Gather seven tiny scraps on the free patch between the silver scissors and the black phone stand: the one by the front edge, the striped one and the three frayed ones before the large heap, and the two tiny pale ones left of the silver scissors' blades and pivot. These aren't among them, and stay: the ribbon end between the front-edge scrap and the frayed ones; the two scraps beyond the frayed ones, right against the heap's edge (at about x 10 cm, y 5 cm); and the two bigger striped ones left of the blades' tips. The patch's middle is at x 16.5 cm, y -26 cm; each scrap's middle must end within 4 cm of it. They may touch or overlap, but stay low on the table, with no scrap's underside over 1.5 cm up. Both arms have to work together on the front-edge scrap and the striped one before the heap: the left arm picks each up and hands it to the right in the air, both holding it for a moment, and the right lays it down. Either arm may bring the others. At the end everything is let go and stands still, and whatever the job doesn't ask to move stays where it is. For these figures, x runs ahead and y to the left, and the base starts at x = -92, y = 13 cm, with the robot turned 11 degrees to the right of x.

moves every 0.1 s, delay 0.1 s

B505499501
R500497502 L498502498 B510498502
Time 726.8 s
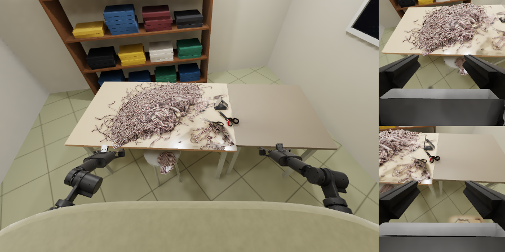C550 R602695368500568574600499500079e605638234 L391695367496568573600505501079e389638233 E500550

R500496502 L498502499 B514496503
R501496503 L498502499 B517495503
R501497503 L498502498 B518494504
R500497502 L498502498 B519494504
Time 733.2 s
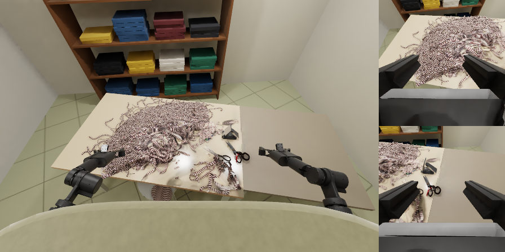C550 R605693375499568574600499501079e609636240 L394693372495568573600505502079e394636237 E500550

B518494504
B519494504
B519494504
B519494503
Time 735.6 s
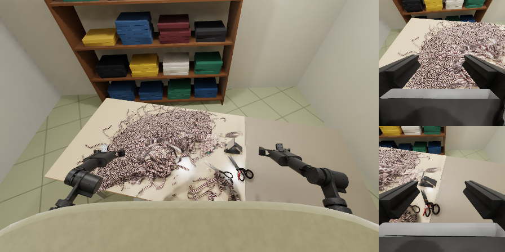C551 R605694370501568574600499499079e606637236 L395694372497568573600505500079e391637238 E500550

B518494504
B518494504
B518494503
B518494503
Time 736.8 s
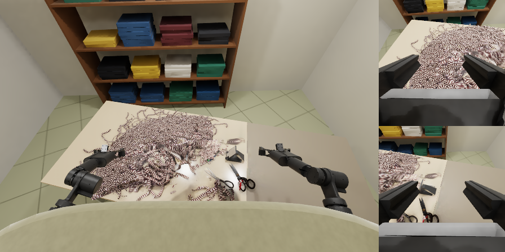C550 R597694371501568574600499500079e599636236 L386693371497568573600505500079e384636237 E500550

B518494504
B518494504
B518494504
B518494503
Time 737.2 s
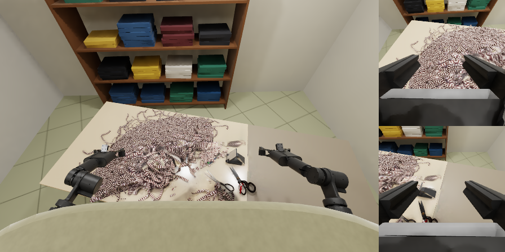C550 R607695370500568574600499500079e610638235 L396695369496568573600505501079e395638234 E500550

B518494503
B518494504
B519494504
B514496503
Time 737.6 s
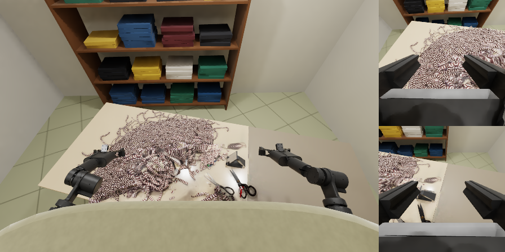C550 R605694373501568574600499500079e607637238 L394694373497568573600505500079e392637239 E500550

B509497502
hold
hold
hold
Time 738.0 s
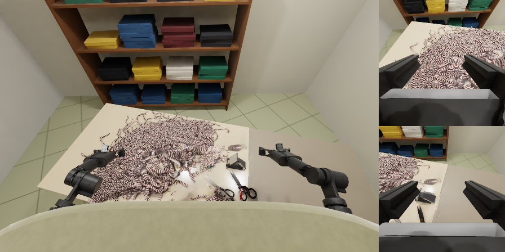C551 R599696369501568574600499500079e601639234 L389696369497568573600505500079e387639235 E500550

hold
L506507498498500499500e502500502
L526525493493499495500e509500508
L552545485487498490500e518501516
L575558476482498488500e526500523
L592562465477498488500e532498529
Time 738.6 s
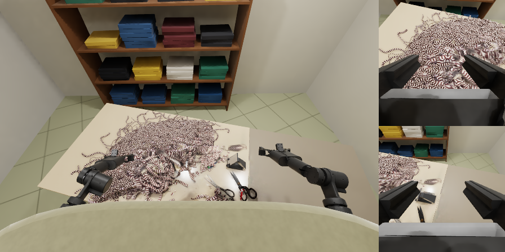C551 R599696369501568574600499500079e601639234 L403710364502578563600495503079e392639240 E500550

L600556455475499490500e537495533
L598545449475500494500e539492535
L588533445476500499500e539488535
L572519448479501503500e538485533
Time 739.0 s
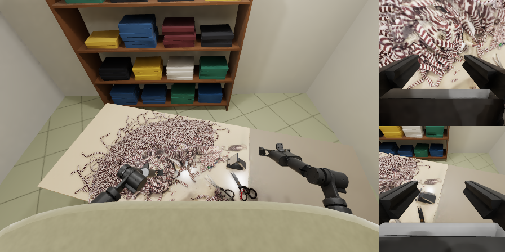C550 R605695370501568574600500499079e607638235 L449732345511595531599486509079e412636254 E500550

L553509454483501506500e535484528
L535502464488501507500e529484523
L520498475492501507500e522487517
L510497486495500505500e514491511
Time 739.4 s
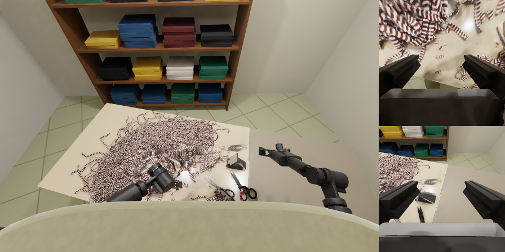C550 R605695370501568574600500499079e607638235 L469737327503600508599496511079e425630265 E500550

L504498495e506496505
hold
hold
hold
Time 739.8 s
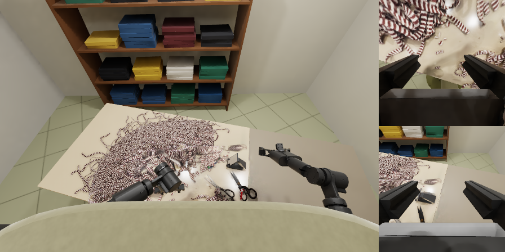C550 R605695370501568574600500499079e607638236 L471736324500600505599499511079e428628267 E500550

hold
R498501500e500499501
R493505499499497500500e500499502
R485510497497494500500e499499504
R477514496495491500500e499499507
R469518495495488500500e498499509
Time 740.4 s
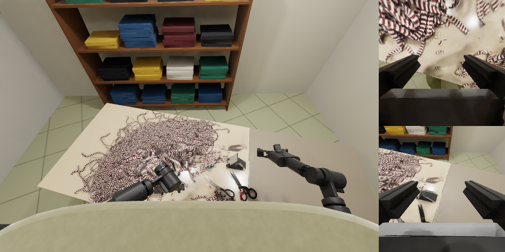C550 R601698370497570572600499506079e607638237 L471736324500600505599499511079e428628267 E500550

R463520493495486500500e498499509
R458521490494484501500e497499511
R453521487494482501500e497498513
R449519485495480501500e497498513
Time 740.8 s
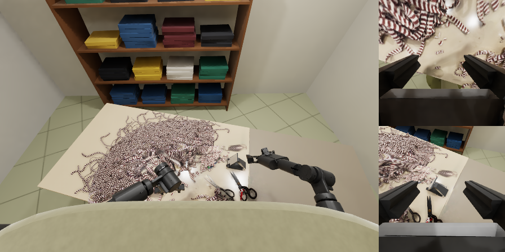C550 R585707366482575563596500528079e606637241 L471736324500600505599499511079e428628267 E500550

R447517483495478502500e497498515
R446515481496477503500e496497516
R445511480498477504500e496497515
R446508478499477504500e497497515
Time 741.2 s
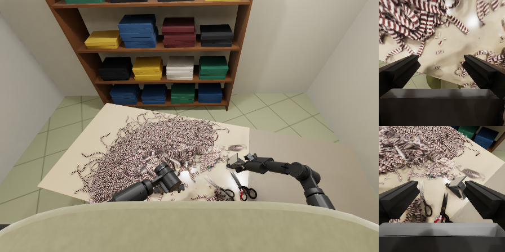C550 R563715358461578549581504559079e604637247 L471736324500600505599499511079e428628267 E500550

R449505476500477504500e497496515
R452501476501477505500e497496515
R455499477502478506500e497496515
R459496478503480506500e497496514
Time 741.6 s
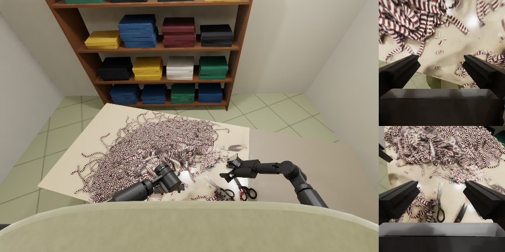C550 R541717348441574532555507583079e603635253 L471736324500600505599499511079e428628267 E500550

R464494479504482506500e497496512
R469493481505483506500e498496512
R473493483504485506500e498496512
R478492486504487506500e498496510
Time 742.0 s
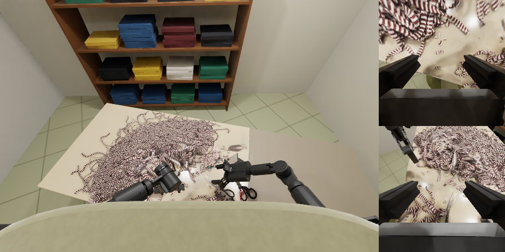C550 R528715341430568521532505594079e602634257 L471736324500600505599499511079e428628267 E500550

R482492488504490505500e498497508
R486494491503493504500e499497505
R491495493503494503500e499498505
R495496497501497501500e499498503
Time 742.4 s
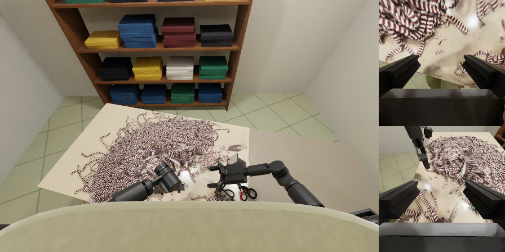C550 R520712335422561512516501599079e602633261 L471736324500600505599499511079e428628267 E500550

R498499499e500499502
hold
hold
hold
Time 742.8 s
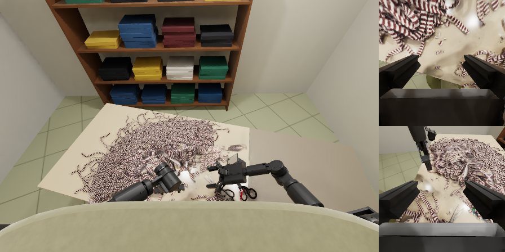C550 R518712334421561511514500599079e602633262 L471736324500600505599499511079e428628268 E500550

hold
R500499500500500500495 L498502502499503500495
R500499500500500500495 L496505504499506500495
R500499500500500500494 L496506506498507500495
R500500500500500500494 L496507505498508500494e491491523
R500500500500500500494 L496506506498508500494e490490524
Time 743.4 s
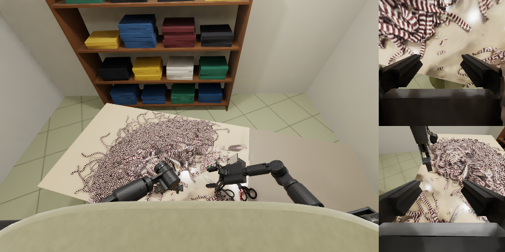C550 R518712334421561511514501599072e602633262 L470739325500600503600500502073e428626272 E500550

R500499500500500500494 L494506506498508500495
R500499500500500500494 L495506506498508500494
R500499500500500500494 L496506506498507500494
R500500500500500500494 L499508505499504500495
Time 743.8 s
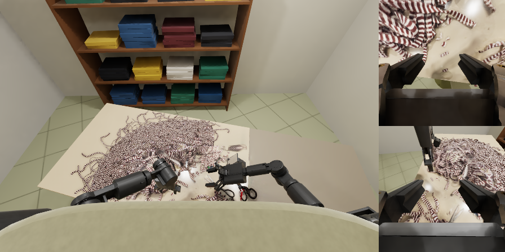C550 R518712334421561511514501599063e602633262 L467742327499600499599501490064e427622280 E500550

R500500500500500500494 L501512502500501500494e513481518
R500499500500500500494 L502513501500500500494e515479518
R500499500500500500494 L500512503500500500495
R500500500500500500494 L501511502500500500494
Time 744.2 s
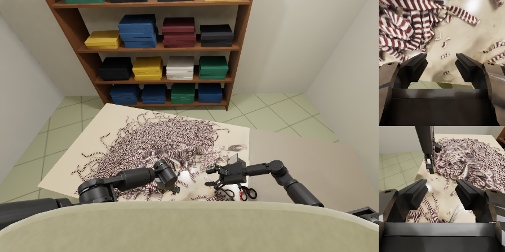C550 R518712334421561511514501599053e602633262 L467748327500600499599500488055e432615287 E500550

R500500500500500500494 L501512501499500501494
R500502499501499500494 L500510501499500500495
R500501499500499500494 L500509501500500500494
R500496500500500500494 L500509500500500500494
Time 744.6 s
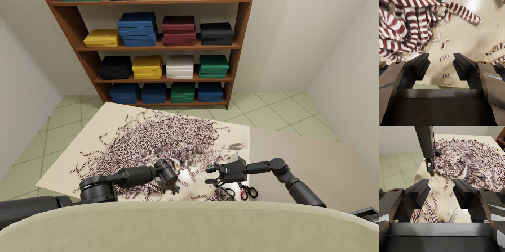C550 R518708335421560510513500599045e603634261 L467748327500600499599500489047e433614288 E500550

R500496500500500500494 L500510500500500500495
R500496500500500500494 L500509500500500500494
R500497499500500500494 L500508500500500500494e498511497
R500496500500500500495 L500507500500500500495
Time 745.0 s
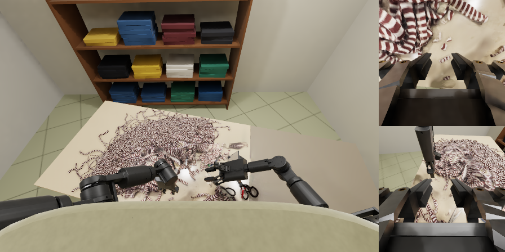C550 R519703335421560511513500599035e606632261 L468746328500600499599500489038e435612288 E500550

R500496499 L500506500500500500494
L500507500500500500494
L500505500500501500494
L500505500500501500495
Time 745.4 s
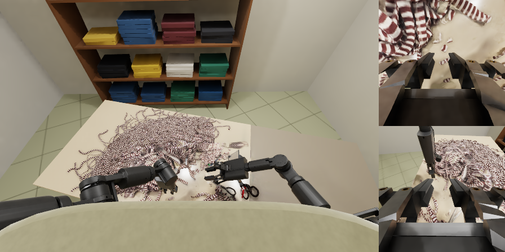C551 R517702336421560511513500599032e605634261 L466748329500600499599500489028e433614288 E500550

R500498500 L500505500
L500505500
L500505501
L500504501
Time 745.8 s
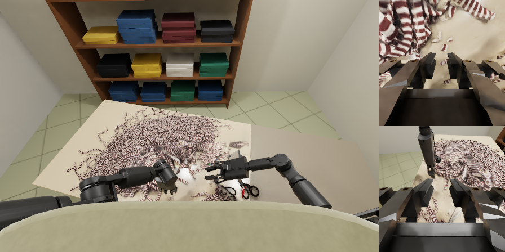C550 R517702335421560511514500599032e605636260 L466750328500600499599500488023e433616288 E500550

L500503501
L500503500e498508497
L501504500e498508497
L500505500
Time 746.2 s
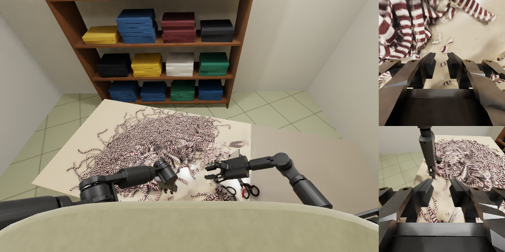C550 R517701335421560511514500599032e606636260 L466750329500600499599500488023e432616288 E500550

L500505500
L500505500e500505500
L500504500
hold
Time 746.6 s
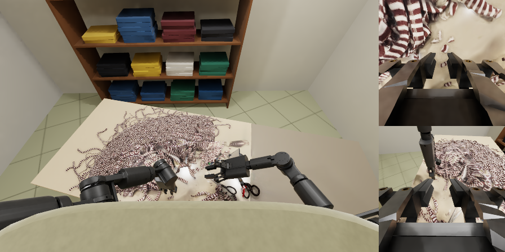C550 R517696335421560511514500599032e606632259 L465747327500600499599500487023e432613287 E500550

hold
hold
hold
hold
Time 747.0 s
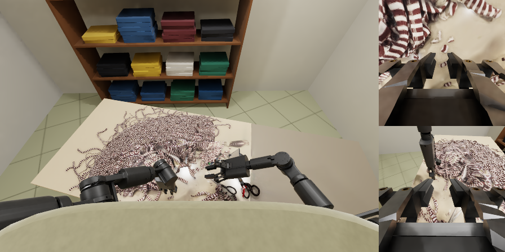C550 R517696335421560511514500599032e606633259 L466747327500600499599500487023e432613287 E500550

hold
L502501501
L502502502
L502503502499499500500
L503503503e499510501
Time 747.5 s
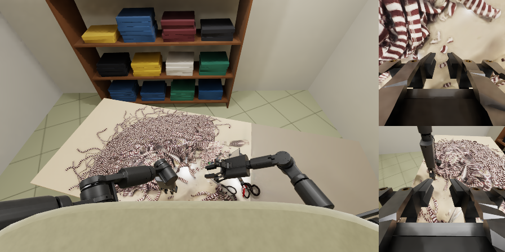C550 R517695335421560511514500599032e606632259 L466746327500600499599500487023e432612288 E500550

L501505501
L500505500
R499497500 L500504500
R499497500 L501505500
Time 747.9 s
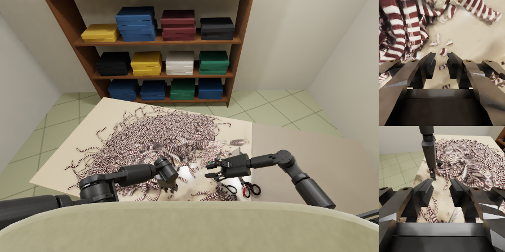C550 R517692337421560511513500599032e608632262 L467744331500600498599500489023e432612290 E500550

L500505500
R500498500 L500504500
L500504501e499507499
L500504501
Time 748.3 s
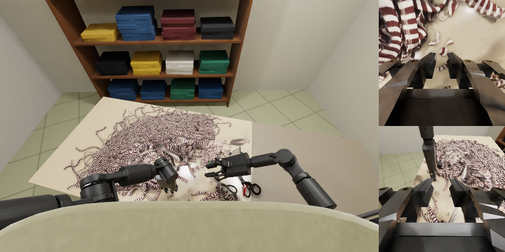C551 R518691334421560511514500599032e609633258 L468746328500600498599500488023e433612288 E500550

L500503500
L500502500
L500503500
L500503500
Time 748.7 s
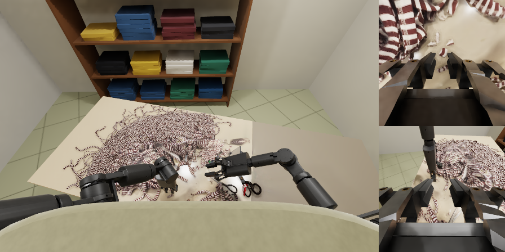C551 R518690334421560511514500599032e609633258 L468745328500600498599500488023e433612288 E500550

L500503500
L500502500
L500500500
L500500500
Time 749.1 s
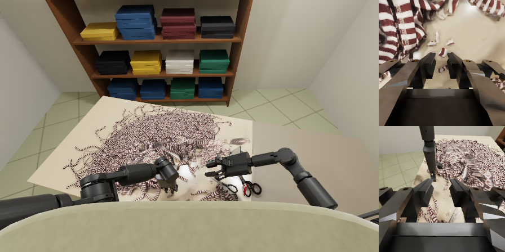C550 R518688334421560510513500599032e610631259 L469743328500600498599499489023e434611288 E500550

L499501499
hold
hold
Le505496501
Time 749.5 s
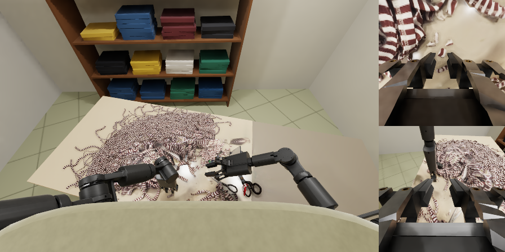C550 R518688334421560510513500599032e610631259 L469743328500600498599499489023e433611288 E500550

Le506496501
Le507497499
Le507497499
Le507497499
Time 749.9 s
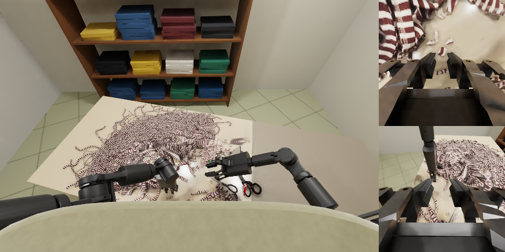C550 R518688334421560510513500599032e610631259 L468743327500600498599500489023e432611288 E500550

Le507497498
Le507498497
Le507498497
Le508498498
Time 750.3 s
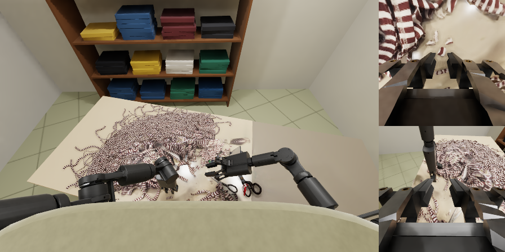C550 R518688334421560510513500599032e610631259 L468743327500600498599500489023e432611289 E500550

Le508498498
Le507498497
Le508498497
Le508498497
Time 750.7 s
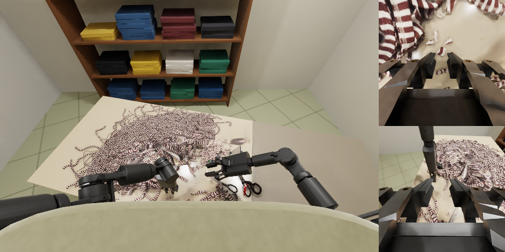C550 R518688334421560510513500599032e610631259 L469743327500600498599500489023e432611289 E500550

L500501500
hold
L500501500500500500495
L500501500500500500495
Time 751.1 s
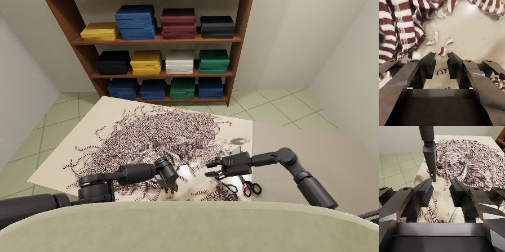C550 R518687334421560510513500599032e610631259 L468743327500600498599500489023e432611289 E500550

L500501500500500500494
L499501500500500500494
L500501500500500500495
L500501500500500500494
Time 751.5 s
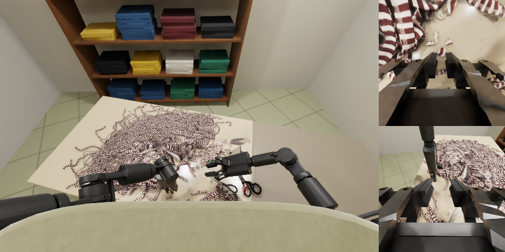C550 R518687334421560510513500599032e610631259 L469743328500600498599500489016e433611289 E500550

L500500500500500500495
L500500500500500500495
L500501500500500500507
hold
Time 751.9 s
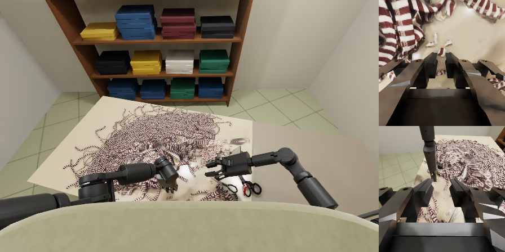C550 R518687334421560510513500599032e610631259 L469743328500600498599499489016e432611289 E500550

L500495500500502499500
L501490501501504498500
L501484501503510497500e462526486
L504479502504514496500e464526482
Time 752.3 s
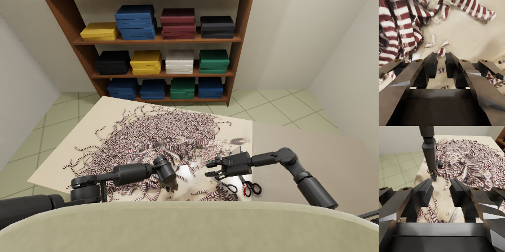C550 R518688334421560510513500599032e610631259 L470740328503600500599497484016e424615289 E500550

L504484503505514495500
L505490503505515494500
L505492503505516494500
L507491503505516494500e487512485
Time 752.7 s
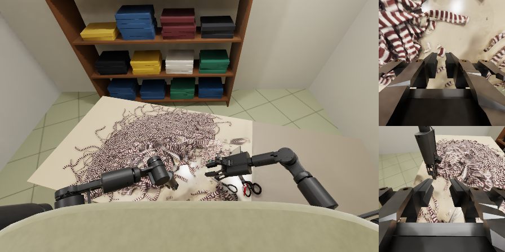C550 R518688334421560510513500599032e610631259 L472733330511599505592492461016e412622283 E500550

L508490503504515494500e492513482
L509491502504514494500
L510490504505515494500
L508490504505515494500
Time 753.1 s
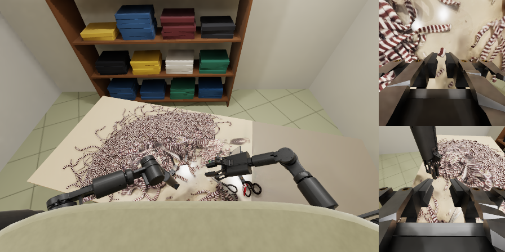C550 R518688334421560510513500599032e610631259 L476728331522597508579487440016e406625279 E500550

L509490504504515494500e496506490
L509490504504516494500e500507489
L511490503504515494500
L510490503505515494500
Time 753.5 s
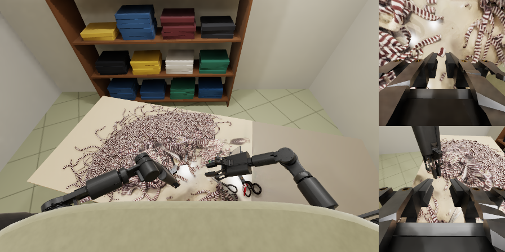C550 R518688334421560510513500599032e610631259 L480724332532594508561486422016e403626277 E500550

L509489504505515494500
L510489505504515493500e497499501
L510489505504515493500e500499501
L511489503504514494500
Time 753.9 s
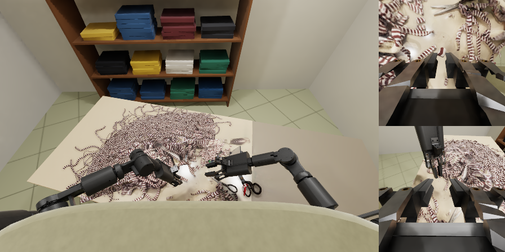C550 R518688334421560510513500599032e610631259 L484719334543590506539488409016e400625279 E500550

L510489504505515494500
L510489505505515494500
L509489505504515494500
L510489504504515493500
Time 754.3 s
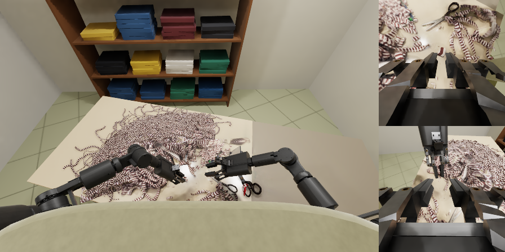C550 R518688334421560510513500599032e610631259 L489714335551586501515492401016e400623282 E500550

L510489505504515493500e506492511
L510489505504514494500
L509490503503511495500
L507492502502509496500
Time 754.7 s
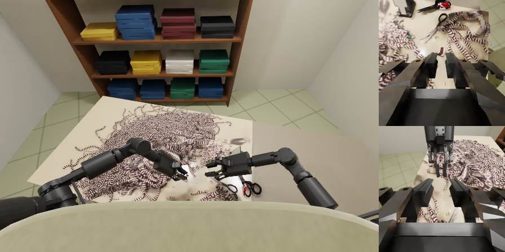C550 R518688334421560510513500599032e610631259 L492710337558581495493499400016e402619287 E500550

L504496502501504498500
L502499501
hold
hold
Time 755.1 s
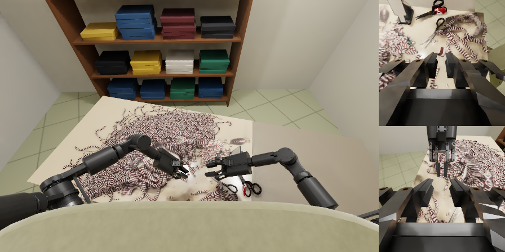C550 R518688334421560510513500599032e610631259 L493709338560580493487500401016e403617290 E500550

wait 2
R495504502e496501502
R481514506500501502500e486500507
R466525507e476499512
R460531506e471497515
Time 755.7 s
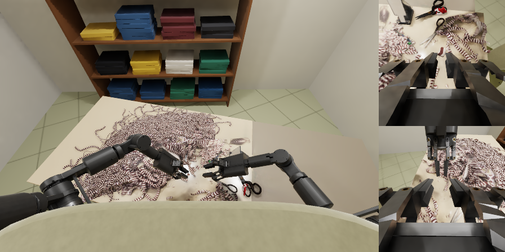C550 R514693335421560510513500599032e607631261 L493709338560580492487500401016e403617290 E500550

R463530502500500499500e472496515
R475520500e481497510
R489507500e492499505
R497501501
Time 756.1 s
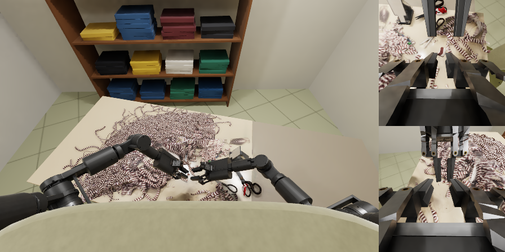C550 R500702335421560510513501599032e597630265 L493709338560580492487500401016e403617290 E500550

hold
hold
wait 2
R499501501
R498502502
